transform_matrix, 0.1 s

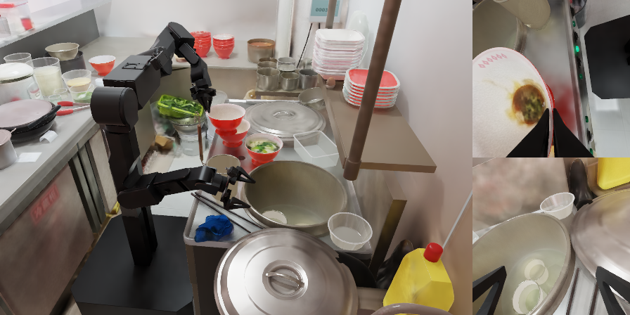R 446 -233 148, 94 0 -33, -10 -95 -30, 99. L 214 238 222, 29 -54 -79, -92 8 -39, 4. Camera 500 -1114 903, -9 82 -56, 99 11 0
right matrix: 0.313 -0.101 0.944 0.446 -0.318 -0.948 0.003 -0.233 0.895 -0.301 -0.329 0.148; gripper: 0.099
left matrix: -0.278 -0.915 0.292 0.214 -0.840 0.084 -0.536 0.238 0.466 -0.394 -0.792 0.222; gripper: 0.004

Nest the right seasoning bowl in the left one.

left matrix: -0.156 -0.923 0.351 0.221 -0.888 -0.024 -0.459 0.295 0.433 -0.383 -0.816 0.218; gripper: 0.000
